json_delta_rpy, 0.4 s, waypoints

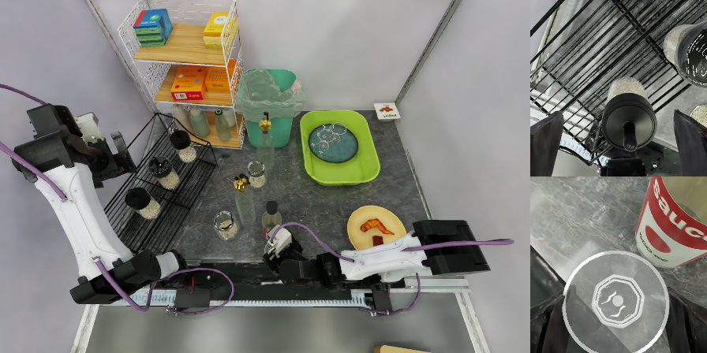R 75 5 60, 60 61 -52, 72 -69 2, 63. L 209 418 319, 49 24 -84, 44 -90 0, 82. Camera -114 17 859, 50 2 -86, 0 -100 -2

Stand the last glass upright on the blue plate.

{"right": {"position": {"x": -3.2, "y": -11.5, "z": 56.4}, "rotation": {"roll": 2.4, "pitch": 0.0, "yaw": -1.3}, "grip": 0.26}, "left": {"position": {"x": -0.1, "y": -0.2, "z": 0.1}, "rotation": {"roll": 0.0, "pitch": 0.0, "yaw": -0.1}, "grip": 1.00}}
